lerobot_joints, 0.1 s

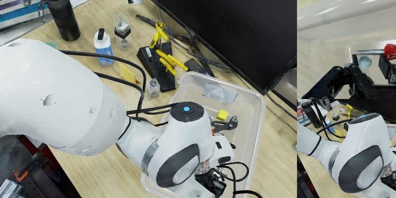R joints 1 31 -30 -124 -24 157 -14, 483 -340 45, -8 -44 -89, -18 89 -42, 40. Camera 309 -282 813, 33 32 -89, 69 -72 0
{"j1.pos": 0.6, "j2.pos": 31.4, "j3.pos": -29.9, "j4.pos": -124.3, "j5.pos": -24.3, "j6.pos": 157.0, "j7.pos": -13.6, "grip.pos": 46}

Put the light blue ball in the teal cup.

{"j1.pos": -1.4, "j2.pos": 34.9, "j3.pos": -28.5, "j4.pos": -121.7, "j5.pos": -23.1, "j6.pos": 158.6, "j7.pos": -14.1, "grip.pos": 46}
